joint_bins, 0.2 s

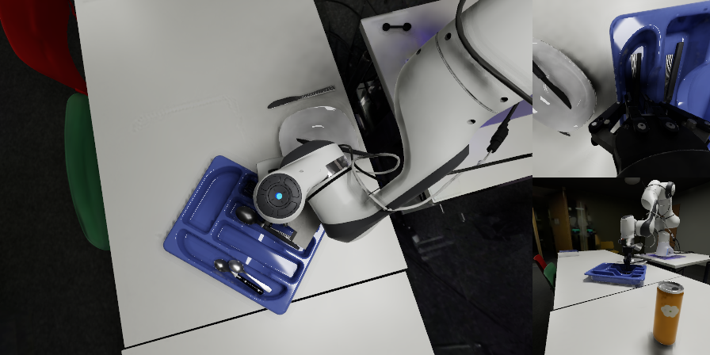R joints 29 36 -10 -112 5 142 64, 555 176 31, -9 -9 -99, 73 67 -13, 22. Camera 626 272 817, -7 -21 -97, -96 26 1

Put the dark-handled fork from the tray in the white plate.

128 128 128 128 128 128 128 65
